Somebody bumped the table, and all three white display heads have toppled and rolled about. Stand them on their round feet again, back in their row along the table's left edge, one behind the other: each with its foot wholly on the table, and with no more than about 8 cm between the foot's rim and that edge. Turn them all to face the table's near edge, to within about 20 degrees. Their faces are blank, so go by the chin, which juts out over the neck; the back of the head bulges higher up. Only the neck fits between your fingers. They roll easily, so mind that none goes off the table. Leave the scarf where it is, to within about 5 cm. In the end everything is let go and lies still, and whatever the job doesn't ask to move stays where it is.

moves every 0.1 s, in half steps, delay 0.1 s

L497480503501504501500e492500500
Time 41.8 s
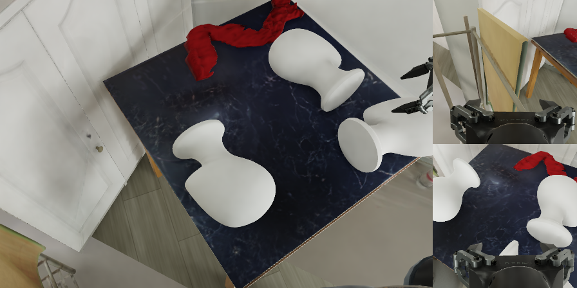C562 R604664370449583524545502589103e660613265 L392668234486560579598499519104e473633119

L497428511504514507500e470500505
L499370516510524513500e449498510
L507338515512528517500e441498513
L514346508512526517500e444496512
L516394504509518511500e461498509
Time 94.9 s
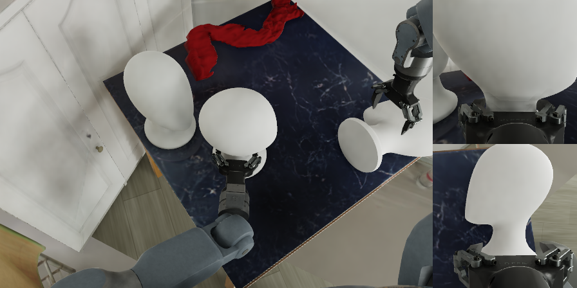C562 R614696371510598485540482410102e581556326 L516717374509522597600500491088e438663256

L490482490501532499490e438472466
L471492486501536501490e433468460
L480490486503538500490
L484486488504538498490
L477490489503536500490
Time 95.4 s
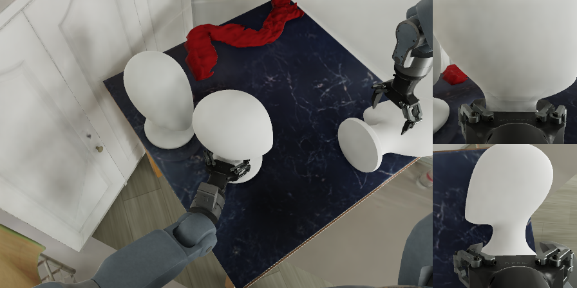C562 R614696371510598485540482410102e581556326 L514716370538522590592500461088e426656250

L473492491501536501490
L474490489503536500490
L473492491503536500490
L470496494500534500490
L475492503503518500490
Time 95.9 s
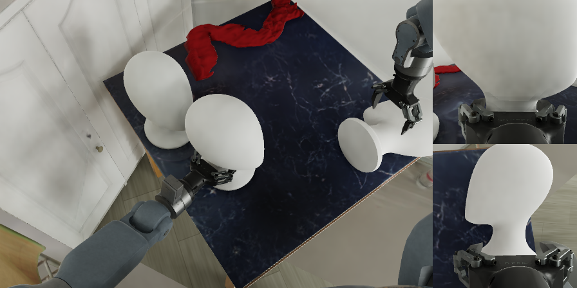C562 R614696371510598485540482410102e581556326 L511716364567522571572499431088e419649248

L479490505503516500490
L491492492501526499490
L482490502503522500490
L477490506503518500490
L483490500503520500490
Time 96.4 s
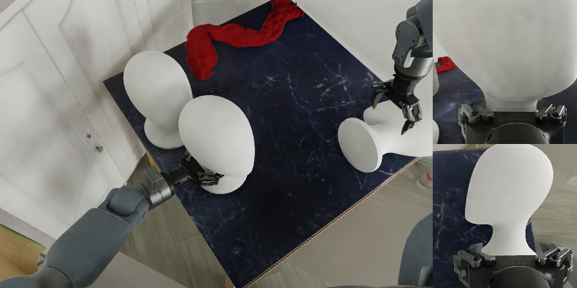C562 R614696371510598485540482410102e581556326 L507716361581522555557499418088e420647251

L484490502503518500490
L483490506503512500490
L487490505503512497490
L490490502503514497490
L487492505501512499490
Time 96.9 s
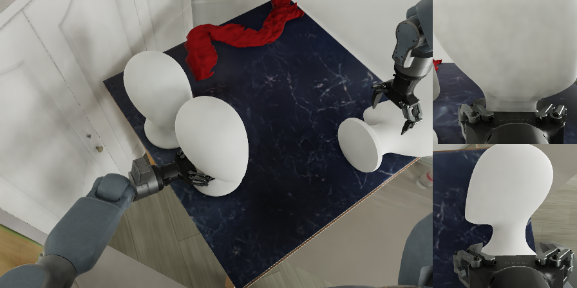C562 R614696371510598485540482410102e581556326 L505716359589521541542499409088e424648255

L487492505503512500490
L489492503503512500490e526518514
L492494506501506499490e517518505
L493498510
L499502507
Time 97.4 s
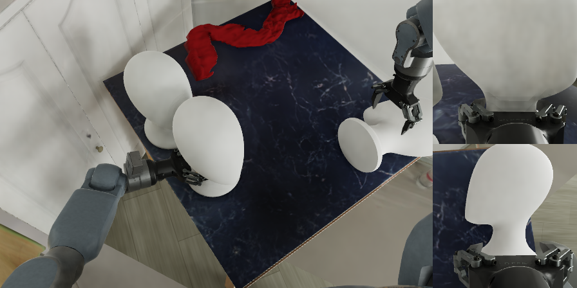C562 R614696371510598485540482410102e581556326 L502716358592522532533500406088e429651258

L504502504
L502500504
L500502506
L500502506
L502502504
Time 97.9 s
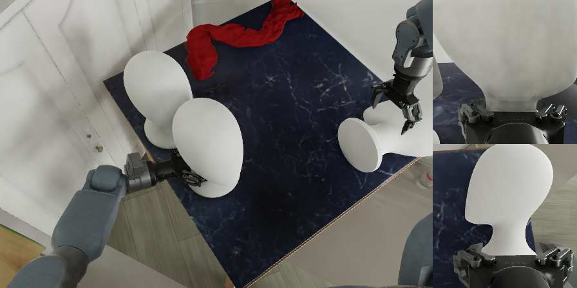C562 R614696371510598485540482410102e581556326 L503718358592521532533500406088e430652259

hold
Le504512496
Le504512496
hold
hold
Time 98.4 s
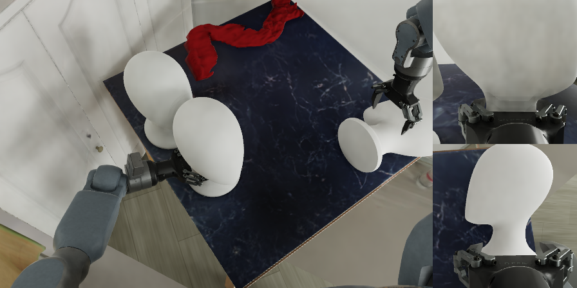C562 R614696371510598485540482410102e581556326 L503718359592520533533500406088e431654258

hold
hold
L499502501500500500516
L499502501500500500516
L499502499500500500514
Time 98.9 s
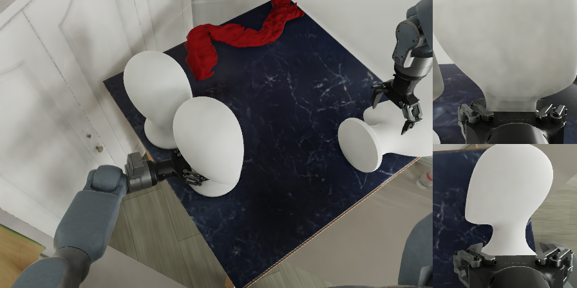C562 R614696371510598485540482410102e581556326 L503718359592521533534500406093e431654258

L500498500500500500505
hold
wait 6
L481496493502506507500e492484503
L433486475505516521500e468446505
L363474458508522538500e442398503
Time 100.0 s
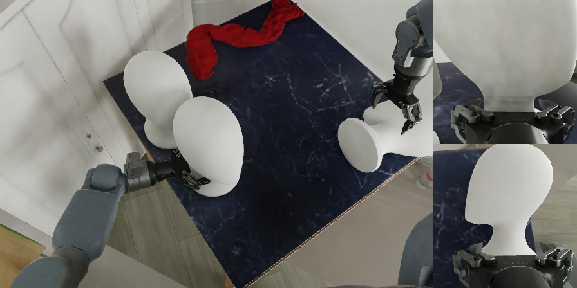C562 R614696371510598485540482410102e581556326 L500718357593524529529502404102e430650258

L306460442505524549500e429364493
L291448429501524551500e436356483
L315446433500518544500e453376477
L377462452499510530500e473418482
L451484476500506511500e490466493
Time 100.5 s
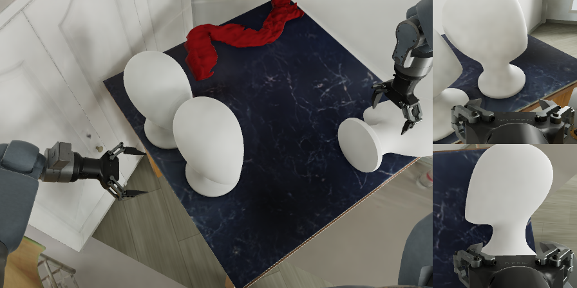C562 R614696371510598485540482410102e581556326 L455707342581557514509511401102e416622256

L497500492
L503504497
L500502500
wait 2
R501532499e500520517
R507604490499500499500e508564547
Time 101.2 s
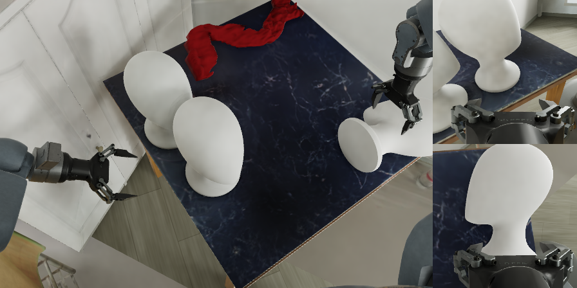C562 R614697371510598485540482410102e581558327 L452706340579560512506511401102e415618255

R519658474e517602566
R523636467496502499500e518592553
R515562481e510546524
R504512501
R499500507
